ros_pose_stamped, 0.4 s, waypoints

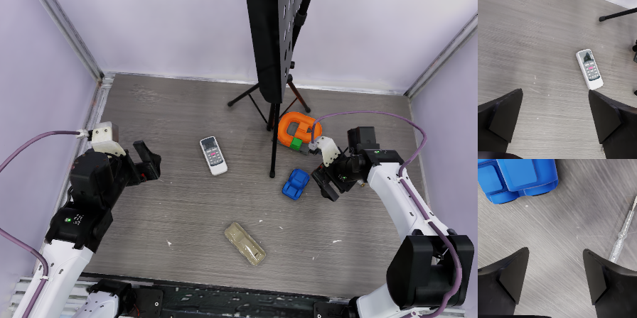R 353 -253 67, 19 29 -94, 76 -65 -4, 71. L 335 270 217, 88 -3 -48, 11 -96 26, 87. Camera 61 6 892, 40 2 -92, 7 -100 1
right_pose: {position: {x: 0.3530, y: -0.2535, z: 0.0673}, orientation: {x: -0.897, y: -0.406, z: -0.148, w: 0.092}}
right_gripper: {position: 0.0709}
left_pose: {position: {x: 0.3345, y: 0.2695, z: 0.2173}, orientation: {x: 0.854, y: 0.111, z: 0.502, w: 0.084}}
left_gripper: {position: 0.0872}

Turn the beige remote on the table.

right_pose: {position: {x: 0.2459, y: -0.1263, z: 0.0971}, orientation: {x: -0.902, y: -0.398, z: -0.152, w: 0.067}}
right_gripper: {position: 0.0868}
left_pose: {position: {x: 0.3346, y: 0.2695, z: 0.2174}, orientation: {x: 0.853, y: 0.111, z: 0.502, w: 0.085}}
